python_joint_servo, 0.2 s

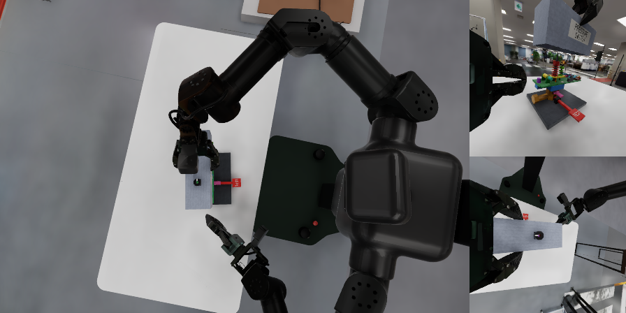R joints -110 -27 104 -87 -56 33 58, 487 33 294, -11 50 -86, 97 23 0, 78. L joints -65 78 -115 -125 -13 22 29, 436 193 120, 82 -49 -30, -34 0 -94, 0. Camera 368 57 1193, 2 -11 -99, -98 -22 1
right.servo_j([-1.923, -0.471, 1.814, -1.516, -0.983, 0.577, 1.008])
right.gripper.move(0.078)
left.servo_j([-1.136, 1.359, -2.014, -2.183, -0.228, 0.378, 0.508])
left.gripper.move(0.000)

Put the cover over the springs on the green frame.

right.servo_j([-1.877, -0.468, 1.832, -1.511, -0.965, 0.549, 0.974])
right.gripper.move(0.037)
